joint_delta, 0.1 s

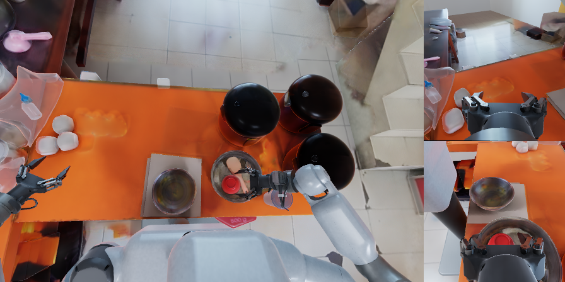R joints 1 -21 -35 134 48 -17 -67, 229 -204 206, 1 60 -80, 100 -1 1, 82. L joints 134 -49 -114 -123 -53 34 48, 299 454 258, 77 -30 -56, -37 -93 -3, 89. Camera 154 25 1076, 28 -14 -95, -1 -99 15

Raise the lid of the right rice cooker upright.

R536341409493561618543478
